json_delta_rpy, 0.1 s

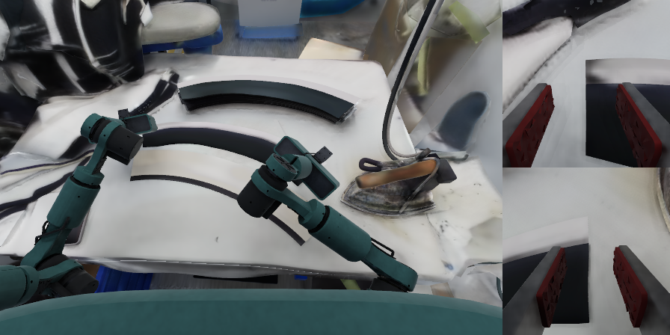R 500 -164 73, 48 -44 -76, -77 -62 -13, 29. L 656 367 48, 63 18 -75, 28 -96 0, 36. Base. Head 0 58. Camera 162 0 607, 53 2 -85, 0 -100 -2

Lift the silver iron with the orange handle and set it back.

{"right": {"position": {"x": -9.9, "y": -10.9, "z": 20.9}, "rotation": {"roll": 7.0, "pitch": -1.7, "yaw": -0.3}, "grip": 0.47}, "left": {"position": {"x": -1.6, "y": 0.3, "z": 3.8}, "rotation": {"roll": 0.1, "pitch": 0.2, "yaw": 0.1}, "grip": 0.47}}
